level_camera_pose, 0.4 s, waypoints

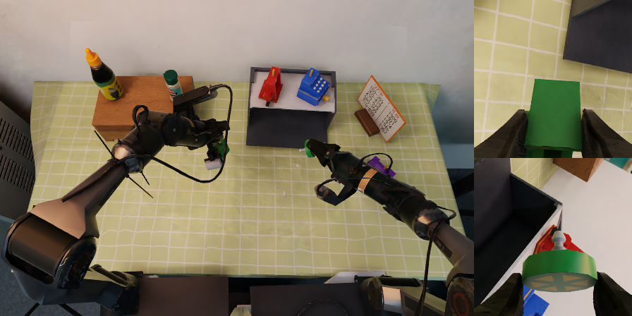R 180 677 325, -62 33 71, -54 -83 -9, 42. L -69 685 361, 35 87 36, 91 -40 9, 30. Camera 861, -1 91 40, 100 1 0
R545669331438533571446417491042 L483671340535587536591460509030

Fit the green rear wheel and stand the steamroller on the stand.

R532669324423528557454414479000 L497672334543587523588454509000
